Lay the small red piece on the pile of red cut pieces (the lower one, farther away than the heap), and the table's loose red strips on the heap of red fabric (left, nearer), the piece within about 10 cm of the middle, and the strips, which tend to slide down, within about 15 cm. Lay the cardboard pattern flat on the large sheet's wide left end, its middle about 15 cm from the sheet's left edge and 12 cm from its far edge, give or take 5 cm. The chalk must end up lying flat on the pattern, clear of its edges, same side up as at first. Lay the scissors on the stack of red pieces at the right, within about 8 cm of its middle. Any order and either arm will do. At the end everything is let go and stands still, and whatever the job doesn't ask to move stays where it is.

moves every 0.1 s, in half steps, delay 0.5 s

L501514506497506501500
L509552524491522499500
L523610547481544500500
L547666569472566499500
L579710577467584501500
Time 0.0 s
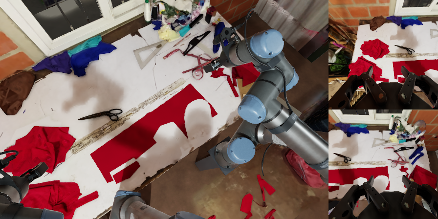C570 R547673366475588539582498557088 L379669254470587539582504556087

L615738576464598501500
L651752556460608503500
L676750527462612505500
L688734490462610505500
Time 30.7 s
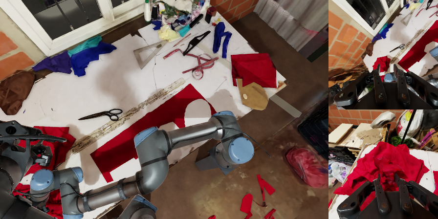C570 R339758212456577454428500569046 L405623272466581548588545487044

R498494499499498502514
R499496502500500500509
R499496502
hold
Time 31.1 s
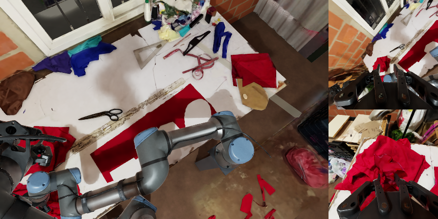C570 R341759213460582459428500570046 L405623272466581548588545487044

hold
hold
hold
hold
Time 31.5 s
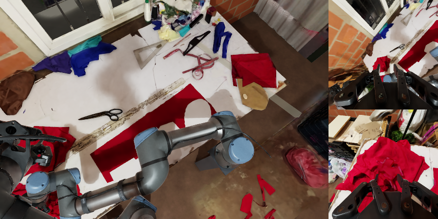C570 R341759213461582459428500570060 L405623272466581548588545487044

hold
R504492505500500500509
R506482509500500500509
R510470511499500502518
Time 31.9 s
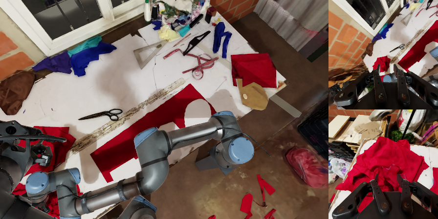C570 R340759213460582459428500570060 L405623272466581548588545487044

R508464510499500502510
R510466511499498502518
R509466512500498500510
R506476509500500500509
R502484504
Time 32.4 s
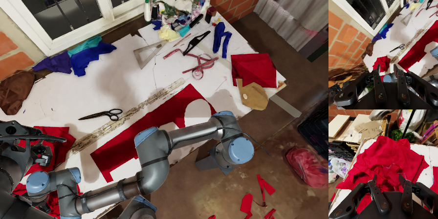C570 R342757214461582459428500570070 L405623272466581548588545487044

R500494500
R500492500
R500492500
R500494500
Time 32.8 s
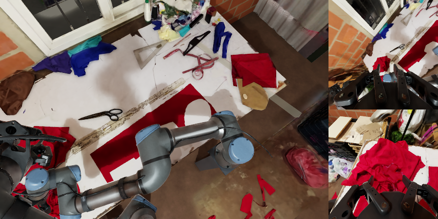C570 R343753216461582458428501569088 L405623272466581548588545487044

hold
hold
hold
R502486534504504498500
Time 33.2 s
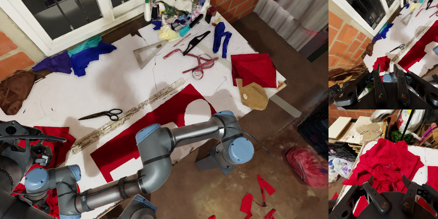C570 R343752216461582459428501569088 L405623272466581548588545487044

R515452624509516489500
R542412736518528478500
R537430688513522482500
R560424702514524481500
R575428697513524480500
R586424706514526478500
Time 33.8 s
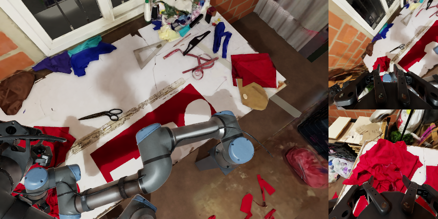C570 R344749223461584462430500572088 L405623272466581548588545487044

R543462597506512490500
R513494525
hold
hold
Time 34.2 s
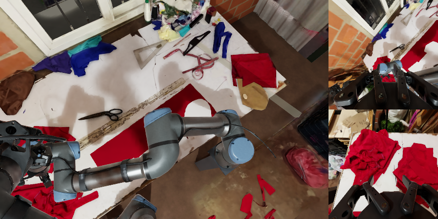C570 R355734263468592476443501582088 L405623272466581548588545487044

hold
hold
R512524545503506495500
R552582655510520480500
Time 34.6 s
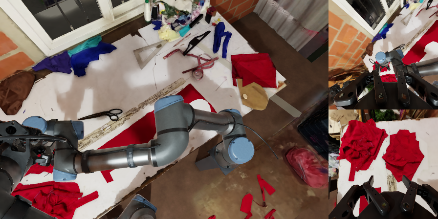C570 R360729275471594481448501585088 L405623272466581548588545487044

R618648783519536465500
R600616722515528472500
R636620728515528469500
R653614715511528467500
R640600688511524471500
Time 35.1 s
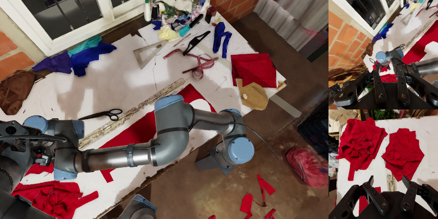C570 R363734284473595484451501587088 L405623272466581548588545487044

R586552600505514484500
R532516532503506495500
R525514525500504496500
hold
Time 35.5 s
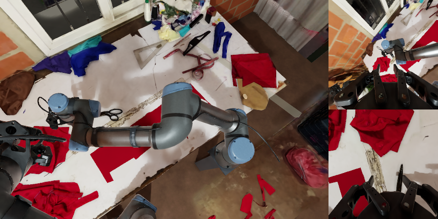C570 R388759331493600497470501596088 L405623272466581548588545487044

hold
hold
hold
R497510498
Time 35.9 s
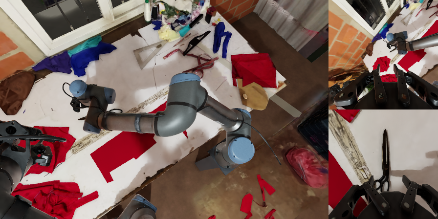C570 R399765344500600500477500597088 L405623272466581548588545487044

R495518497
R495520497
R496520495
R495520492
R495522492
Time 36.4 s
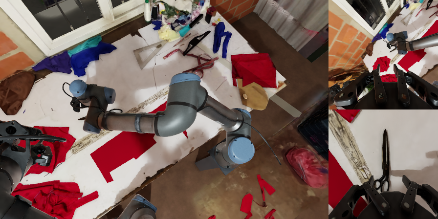C570 R399766343500600500476500597088 L405623272466581548588545487044

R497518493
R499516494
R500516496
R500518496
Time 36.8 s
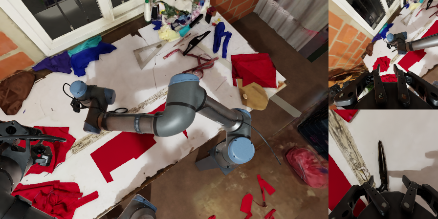C570 R398768343500600500476500597088 L405623272466581548588545487044

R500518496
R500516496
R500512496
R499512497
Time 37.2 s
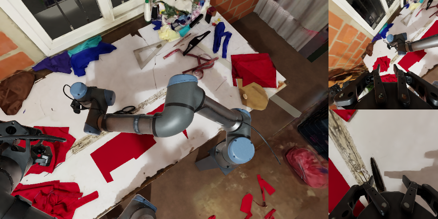C570 R398770343500600500476500597088 L405623272466581548588545487044

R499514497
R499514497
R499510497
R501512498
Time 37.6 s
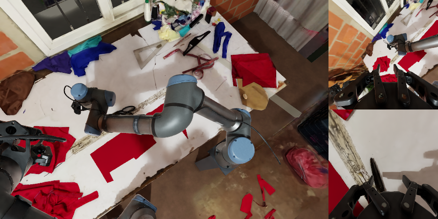C570 R398772342500600500476500597088 L405623272466581548588545487044

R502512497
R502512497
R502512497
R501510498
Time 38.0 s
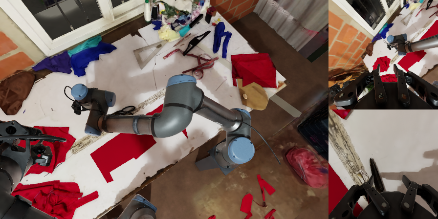C570 R397773342500600500476500597088 L405623272466581548588545487044

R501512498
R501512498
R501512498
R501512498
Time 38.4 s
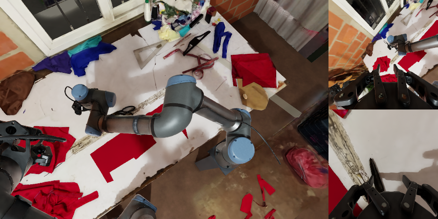C570 R397774342500600500476500597088 L405623272466581548588545487044

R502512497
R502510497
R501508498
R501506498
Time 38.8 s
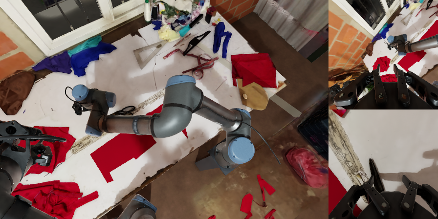C570 R397775342500600500476500597088 L405623272466581548588545487044

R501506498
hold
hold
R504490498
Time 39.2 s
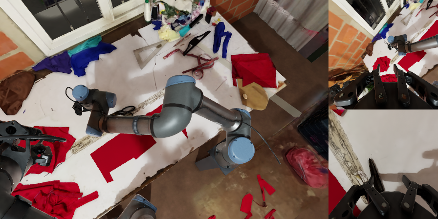C570 R398776342500600500476500597088 L405623272466581548588545487044

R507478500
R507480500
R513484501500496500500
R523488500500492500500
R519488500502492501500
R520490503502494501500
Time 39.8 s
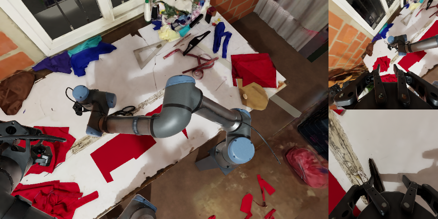C570 R398776342500600500476500597088 L405623272466581548588545487044

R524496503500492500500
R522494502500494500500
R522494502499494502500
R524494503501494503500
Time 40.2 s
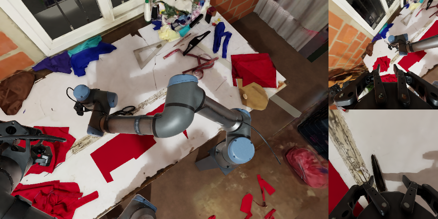C570 R401774341500600500473501596088 L405623272466581548588545487044

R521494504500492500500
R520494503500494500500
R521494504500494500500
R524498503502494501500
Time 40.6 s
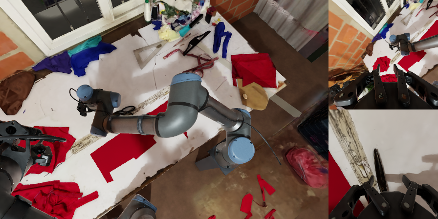C570 R405774341500600500469500595088 L405623272466581548588545487044

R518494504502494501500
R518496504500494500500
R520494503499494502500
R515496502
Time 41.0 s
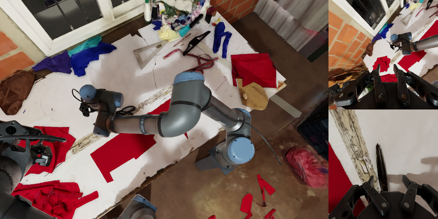C570 R409774341501600500465501594088 L405623272466581548588545487044

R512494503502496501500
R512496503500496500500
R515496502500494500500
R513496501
